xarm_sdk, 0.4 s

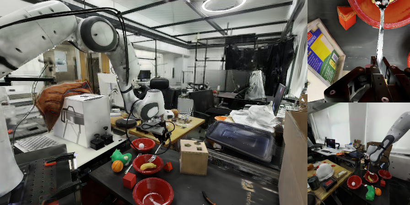R 696 86 131, 25 8 -97, -34 94 -1, 13. Camera 164 -563 564, 57 80 -21, 82 -58 1
arm.set_servo_cartesian([696.3, 86.2, 130.6, -179.4, 15.1, -159.7])
arm.set_gripper_position(124)

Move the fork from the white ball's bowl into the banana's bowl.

arm.set_servo_cartesian([687.6, 86.0, 92.4, -179.9, 16.0, -159.1])
arm.set_gripper_position(4)
